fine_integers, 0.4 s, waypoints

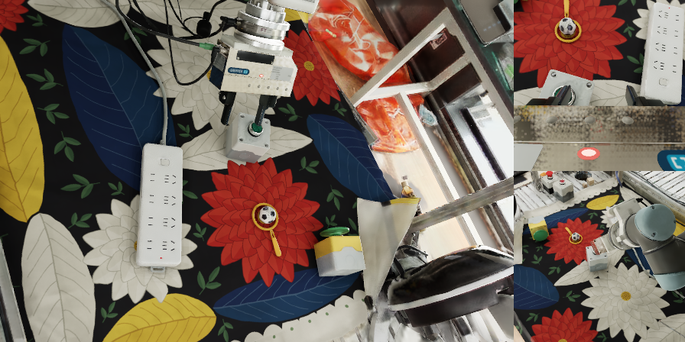R 511 26 113, 57 -18 -80, -18 -98 9, 64. Camera 799 -376 760, -24 50 -83, 39 83 39
51073,2619,11307,28460,-2151,9258,6414

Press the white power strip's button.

52191,-6183,10579,30363,4765,3620,1618
